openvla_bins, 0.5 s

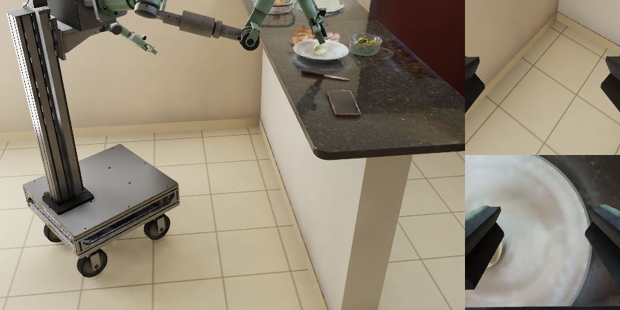R 352 -453 1988, 46 80 38, -26 53 -81, 58. L -477 -610 3009, 54 32 78, 69 37 -62, 75. Base. Head -48 26. Camera 789, 0 -84 -54

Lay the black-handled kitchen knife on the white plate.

116 182 61 130 139 146 180 128 128 128 128 128 128 255 128 128 128 128 128
